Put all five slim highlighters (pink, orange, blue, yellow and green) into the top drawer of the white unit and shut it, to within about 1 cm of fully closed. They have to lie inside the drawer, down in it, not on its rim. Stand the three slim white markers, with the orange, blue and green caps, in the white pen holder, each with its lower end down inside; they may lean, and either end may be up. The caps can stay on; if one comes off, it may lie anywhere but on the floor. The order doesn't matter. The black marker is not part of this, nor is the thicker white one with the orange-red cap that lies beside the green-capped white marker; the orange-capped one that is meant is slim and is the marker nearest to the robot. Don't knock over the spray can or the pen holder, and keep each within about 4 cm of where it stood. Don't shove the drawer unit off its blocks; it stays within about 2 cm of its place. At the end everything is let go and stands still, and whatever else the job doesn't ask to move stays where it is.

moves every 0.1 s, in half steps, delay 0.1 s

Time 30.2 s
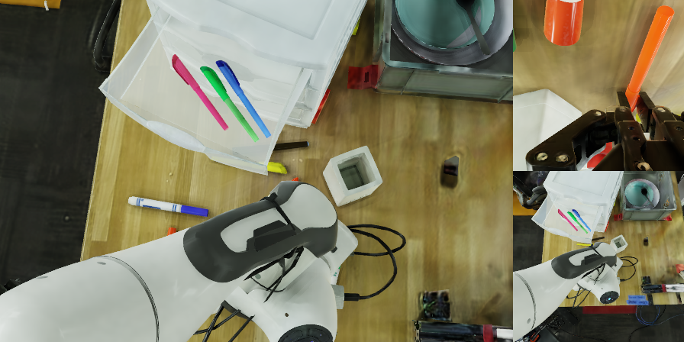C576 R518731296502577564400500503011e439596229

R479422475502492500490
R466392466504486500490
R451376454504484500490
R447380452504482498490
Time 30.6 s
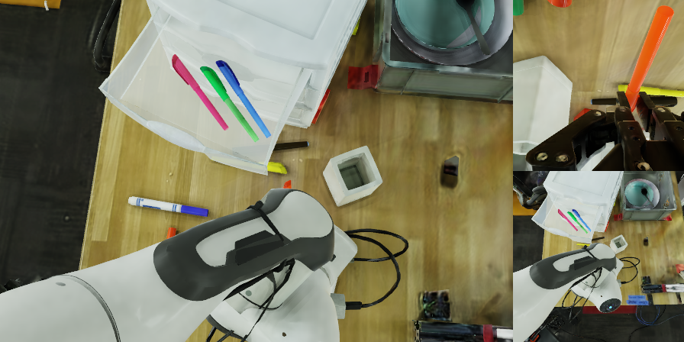C576 R513716291498576565400500497011e433585225

R444384457504480496490
R449384456504480496490
R452380460506482497490
R453376468506482499490
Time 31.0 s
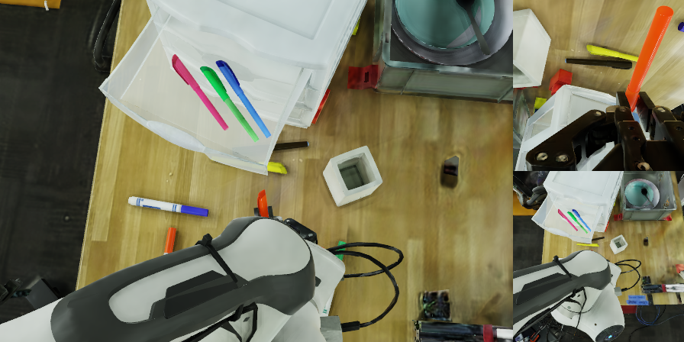C576 R503692282491574566401503484011e420568215

R455374487508484497490
R456374497508486497490
R457384521507486495490
R461394540505484494490
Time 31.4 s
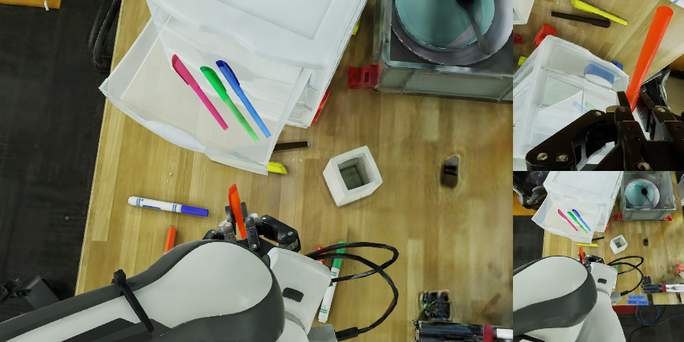C576 R494666280486571569404507473011e406558207

R465424575499484494490
R467448591495482493490
R467480613489482493490
R470494621485482492490
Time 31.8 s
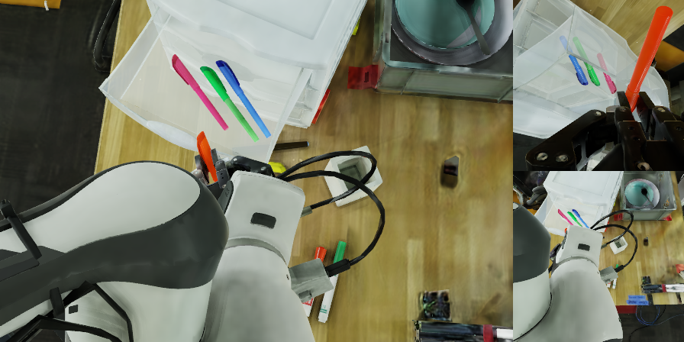C576 R486652295480572566409511461011e399556207

R464512623478480496490
R458518620476480497490
R459532594476484499490
R459544574478488501490
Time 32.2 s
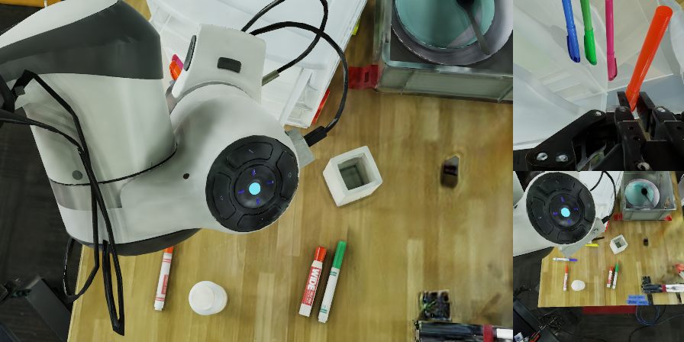C576 R477655320474582551416507447011e404560217

R473562541484492502490
R483568526492494503490
R497554508
R499534506
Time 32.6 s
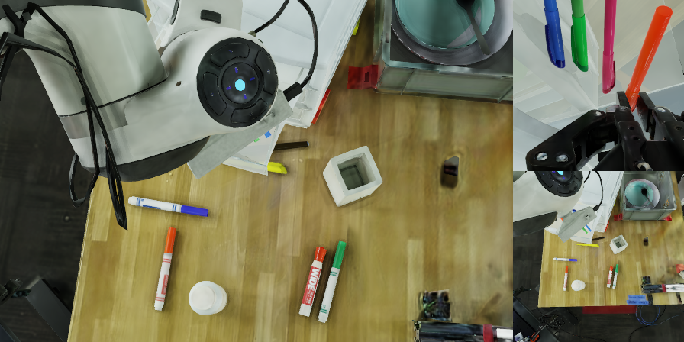C576 R471669328470587540419499442011e408565225

R500506504
hold
R502496502500500500514
R502496502500500500513
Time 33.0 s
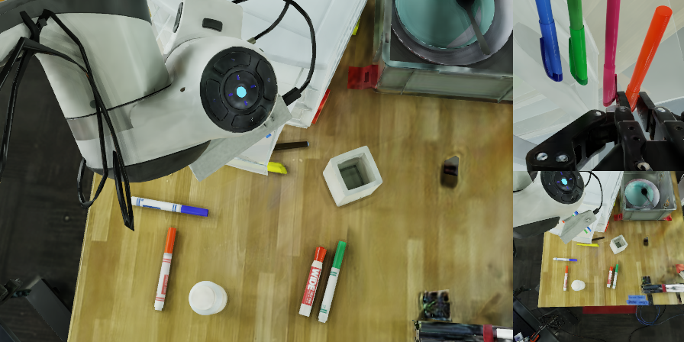C576 R471672328470587540419499442011e410566226

R502496502500500500513
R500498500500500500505
hold
hold
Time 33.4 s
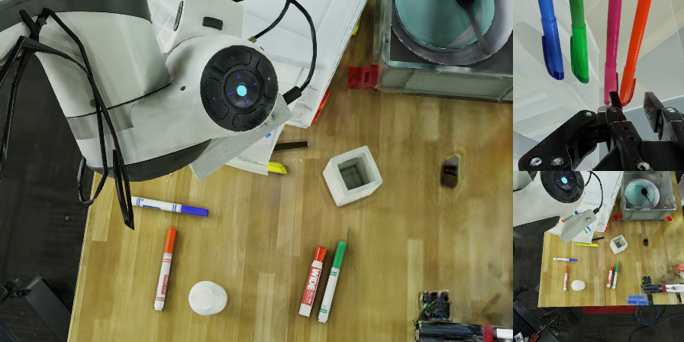C576 R471672328470586541419499442024e410566226

hold
R498480500
R496460498498500498500
R478428485491496489500
R461416473486492482500
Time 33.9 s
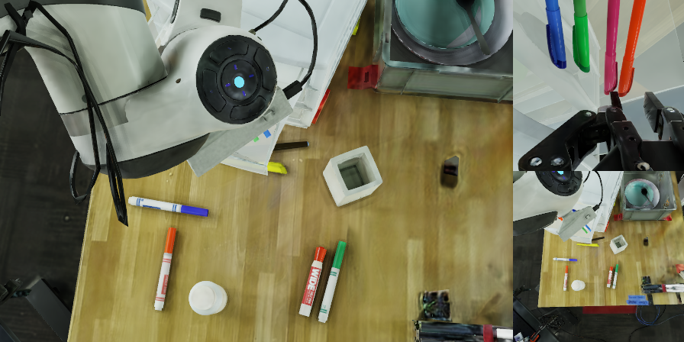C576 R470666328472587540419500441024e407564224

R429430454475488469500
R414456438469484458500
R407490433463482452510
R411504437465480450510
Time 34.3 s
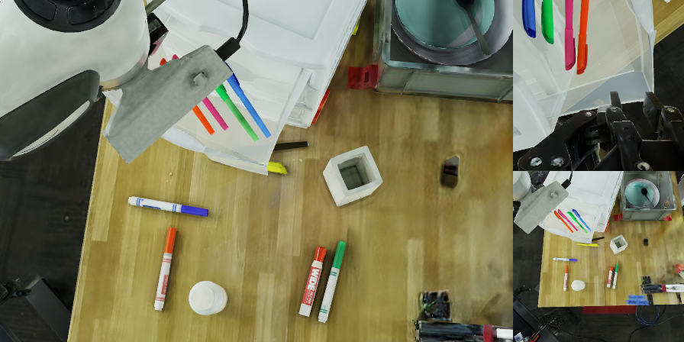C576 R456653318491597520427507432025e392556214

R430534446467480452508
R439552457469480452500
R458580477471480454500
R475592491473480455500
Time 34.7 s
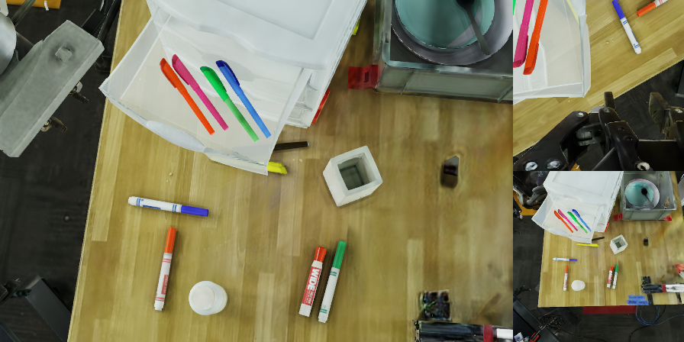C576 R441660308523597497442512419034e382553208

R495604507475480459500
R506606515476482461500
R524608519476482461500
R536610520475480457500
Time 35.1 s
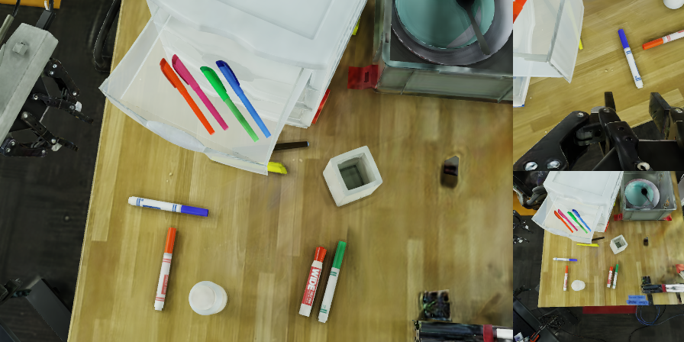C576 R440682308552584485458510410034e387558222

R556614522477480457500
R569614526479480455500
R586606526482482460500
R588602526484484464500
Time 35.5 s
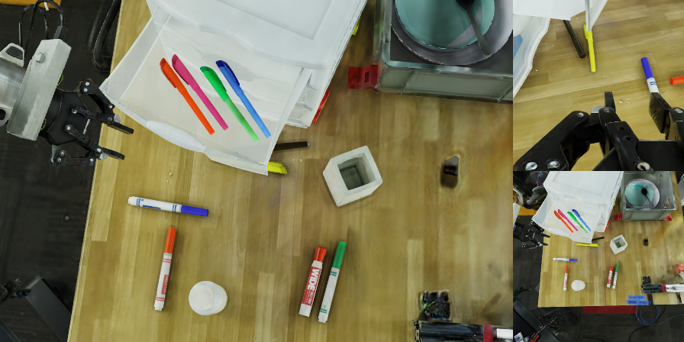C576 R452705312577561482474504404034e395573245

R582584519489486475500
R577570515492488481500
R551540508497492490500
R532524504499496494500
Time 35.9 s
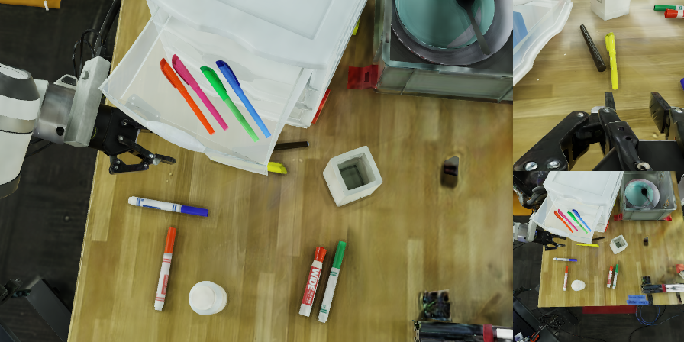C576 R468721315588545485483500401034e399590259

R508508503
hold
hold
hold
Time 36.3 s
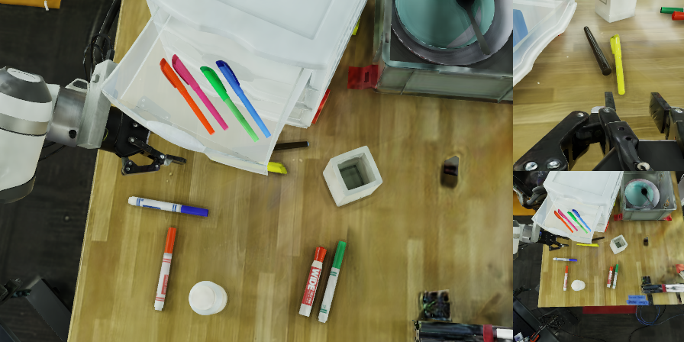C576 R471723315589543486484500401034e400593261

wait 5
R525512497
R551522494
R571532492
R571534494
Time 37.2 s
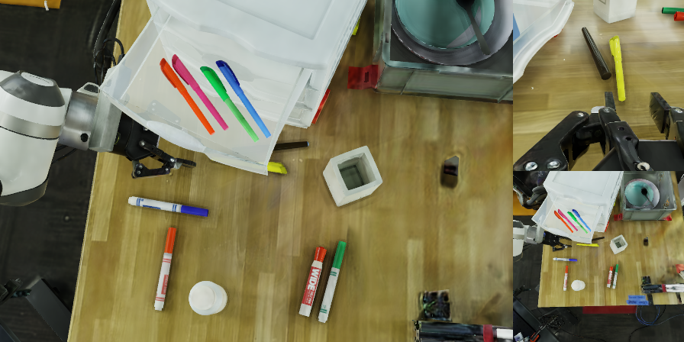C576 R477726314589543486484500401034e402595261

R544522499
R526514501
R510504501
R508502501
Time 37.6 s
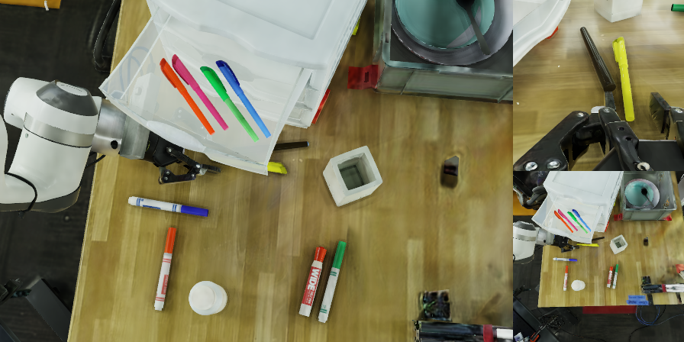C576 R485730313589544486484500401034e406600262

R506504501500500500466
R504502502500500500465
R504502500500500500469
R502502500500500502478
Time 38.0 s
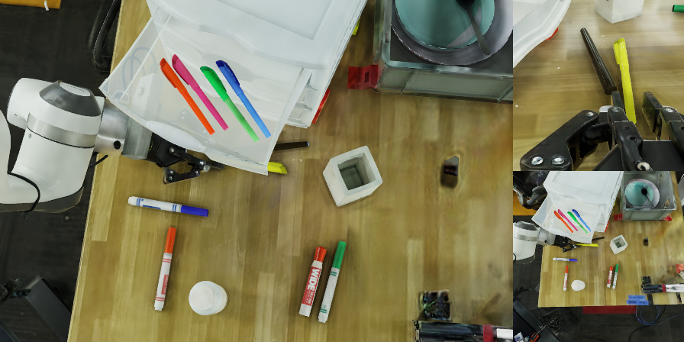C576 R486730313589543486484500401017e407600262

R502502500500500502487
R500502500502500500491
R500502500502500500491
R500502500500500500491
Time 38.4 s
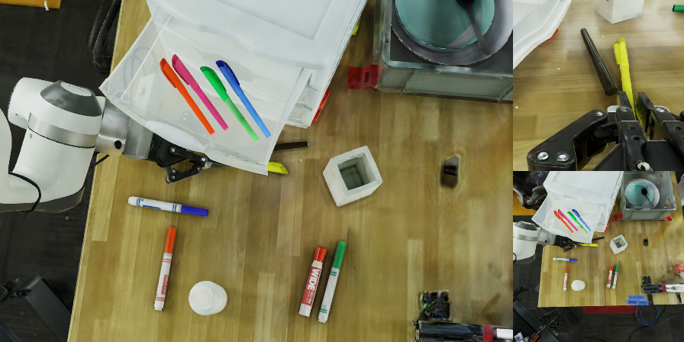C576 R486730313589544486484500401009e407600262

hold
hold
hold
R486486498500500498491
R472470499501500494491
